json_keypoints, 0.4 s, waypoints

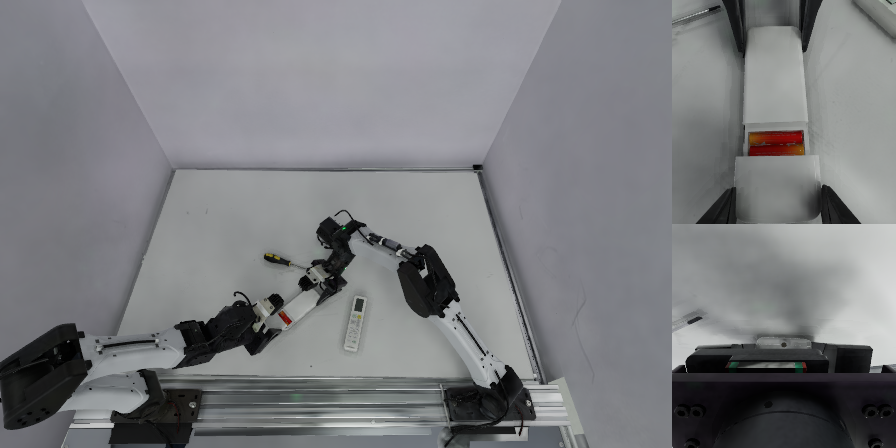R 283 36 16, -50 57 -65, -74 -67 -2, 54. L 186 143 45, 43 -51 -75, -76 -65 1, 53. Camera -116 -25 964, 56 -1 -83, -1 -100 0
{"right": {"points": [342.8, -33.4, 93.7, 309.9, 60.4, 17.0, 255.3, 10.7, 15.2]}, "left": {"points": [134.6, 203.8, 134.6, 158.3, 118.9, 45.4, 213.4, 166.5, 44.4]}}

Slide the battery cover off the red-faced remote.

{"right": {"points": [345.1, -37.0, 91.6, 297.8, 41.9, 12.9, 273.6, 19.8, 12.0]}, "left": {"points": [132.1, 206.8, 139.7, 159.1, 124.7, 49.9, 209.3, 169.4, 49.4]}}
